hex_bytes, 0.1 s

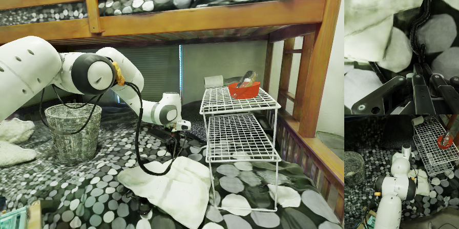R -11 513 880, 0 100 0, -63 0 78, 7. Camera 544, -1 30 95, 100 4 0

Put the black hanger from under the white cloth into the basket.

80B8127A97FA7FE7FEFF4
